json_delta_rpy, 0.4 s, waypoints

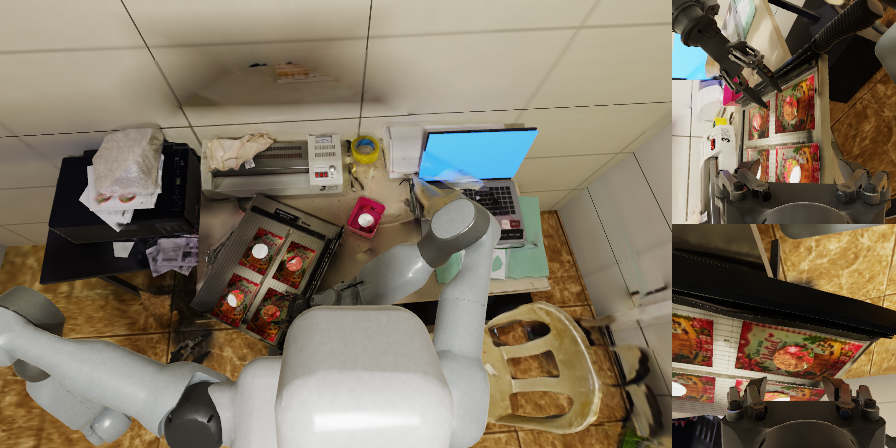R 252 165 86, 10 68 -72, -99 14 0, 65. L 155 341 128, 62 -59 -52, -49 22 -84, 89. Camera 41 -11 1234, 40 -1 -92, -1 -100 1

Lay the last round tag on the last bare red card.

{"right": {"position": {"x": 33.1, "y": -69.2, "z": 47.0}, "rotation": {"roll": -0.5, "pitch": -0.2, "yaw": -5.1}, "grip": 0.80}, "left": {"position": {"x": 0.1, "y": 0.0, "z": 0.0}, "rotation": {"roll": 0.5, "pitch": 0.2, "yaw": 0.5}, "grip": 1.00}}
